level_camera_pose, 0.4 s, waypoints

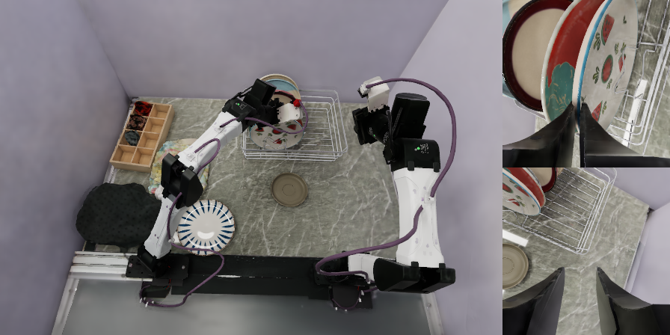R 321 619 471, -15 52 84, 90 -27 34, 35. L 83 769 607, 57 68 46, 14 47 -87, 8. Camera 985, 1 88 47, 100 -2 0
R580655368485552584590473534035 L521692402557568546514547413008

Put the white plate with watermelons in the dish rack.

R580655368485552584590473534036 L520695401557571543513544411000
